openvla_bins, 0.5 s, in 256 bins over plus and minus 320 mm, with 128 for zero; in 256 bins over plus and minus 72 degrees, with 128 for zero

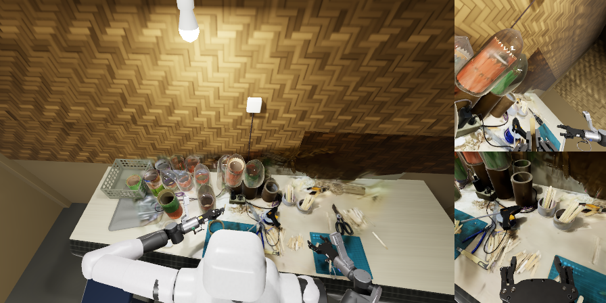R 461 463 1007, -29 -20 94, 94 -23 25, 70. L -26 307 1021, 89 -33 31, 34 5 -94, 8. Camera 1240, 0 -64 -77

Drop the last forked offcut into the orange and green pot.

128 128 128 128 128 128 255 86 102 104 150 122 104 0
